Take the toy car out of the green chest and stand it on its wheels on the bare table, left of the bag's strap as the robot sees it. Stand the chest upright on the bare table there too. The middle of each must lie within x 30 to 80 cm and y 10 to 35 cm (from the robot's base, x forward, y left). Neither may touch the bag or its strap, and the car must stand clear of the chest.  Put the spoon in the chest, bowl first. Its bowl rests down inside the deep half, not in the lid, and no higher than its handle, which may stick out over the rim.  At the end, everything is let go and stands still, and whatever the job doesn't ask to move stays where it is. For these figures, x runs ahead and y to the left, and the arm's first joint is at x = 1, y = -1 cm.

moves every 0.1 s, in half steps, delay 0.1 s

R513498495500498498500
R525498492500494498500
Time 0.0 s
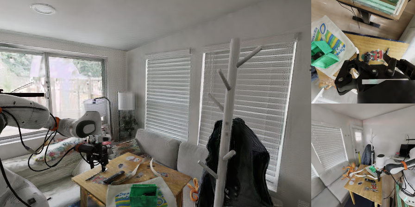C507 R420629471508600497412508546088e360535369

R551496481499488496492
R575492472499484494492
R593492468498482492493
R599492468498480492500
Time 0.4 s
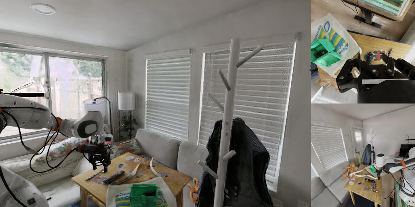C507 R427628468510599497409510541079e361534369

R599492468498480492500
R598492471498478492500
R598490473496478493493
R598488473496478493493
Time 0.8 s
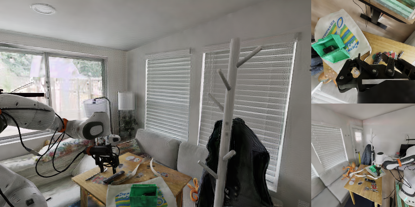C507 R439628463513599497407513533079e362534370

R599486475496478493494
R601486476496480491500
R603486476496480491500
R603486474496478491500
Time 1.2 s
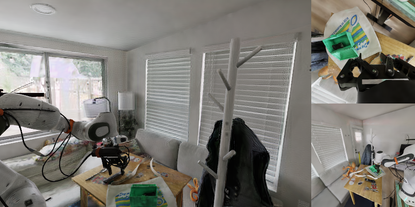C507 R453627458517599497404517523072e365533372

R603486474496478493494
R603486474496478493494
R605488473496478493495
R605490473496480491500
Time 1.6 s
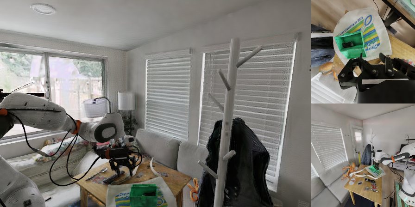C507 R466625453520598498403520513066e368532374

R603496474496480491500
R599502475496482493500
R574504483497486495500
R568508484497488495500
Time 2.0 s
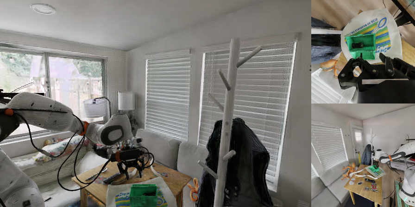C507 R477626449523597499403523506066e372531376

R561510488497490495500
R559510487497490495500
R553508488497492495500
R549508489499492496500
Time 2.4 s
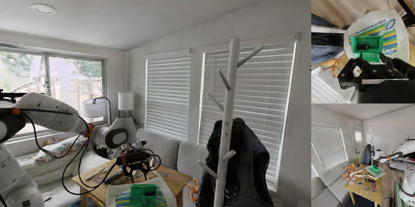C507 R484628447524597499403524501066e376530379

R543506491499494496500
R539506492499494496500
R537504492499496496500
R535504493499496496500
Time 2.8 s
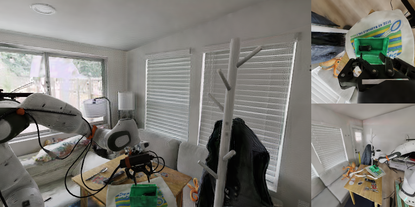C507 R487630446525597500403525499066e378530381

R535504493497496497500
R533502492497496497500
R528498495497496497500
R526496495
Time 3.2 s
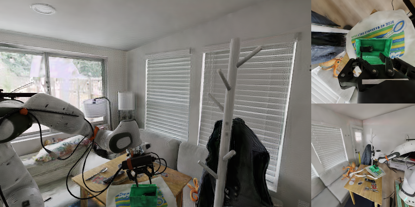C507 R489632445525597499403525499066e379530382

R522494496
R522494496
R520494497
R519492495
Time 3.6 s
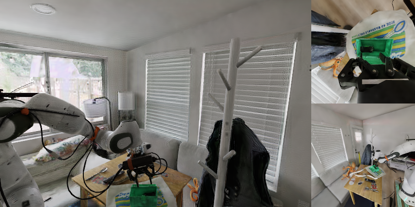C507 R490632445525597499403525498066e380530382

R517494496
R512496497
R506500500
hold
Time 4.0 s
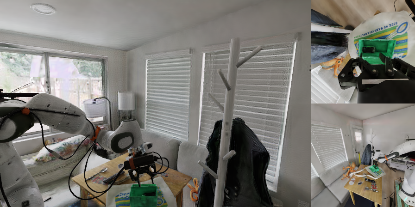C507 R492631445526596499404526497066e380530383

hold
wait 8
R503516495
R507536488
R511554487
